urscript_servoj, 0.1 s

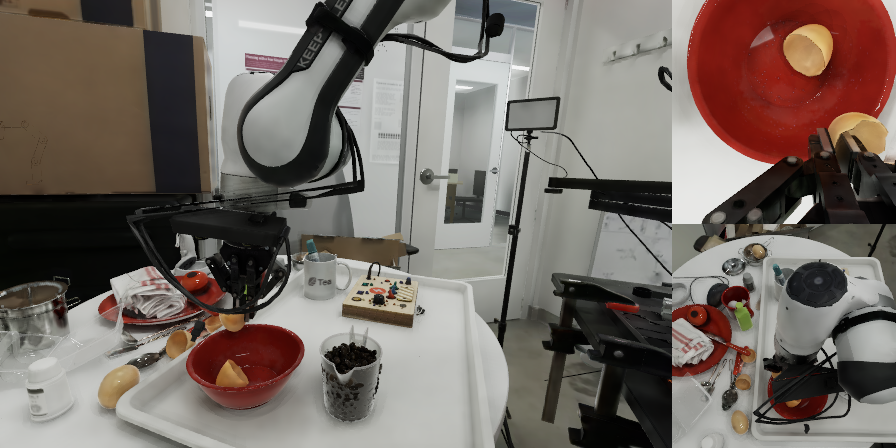R joints 12 47 -3 -101 3 153 83, 665 109 101, 9 2 -100, 96 26 9, 6. Camera 350 484 336, 39 -90 -19, -91 -41 2
servoj([0.2154, 0.8222, -0.0604, -1.7547, 0.0487, 2.6641, 1.4567])
rq_move(237)

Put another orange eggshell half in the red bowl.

servoj([0.2518, 0.8278, -0.0807, -1.8204, 0.0541, 2.6891, 1.5266])
rq_move(255)
